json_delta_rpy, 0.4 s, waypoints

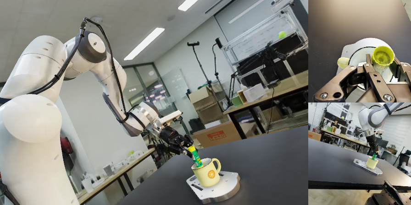R 535 42 162, -12 -70 -71, -99 14 3, 29. Camera -60 -474 378, 71 70 6, 65 -62 -44

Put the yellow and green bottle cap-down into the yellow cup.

{"arm": {"position": {"x": 6.2, "y": -4.2, "z": -44.2}, "rotation": {"roll": -0.5, "pitch": -1.6, "yaw": -0.3}, "grip": 0.00}}
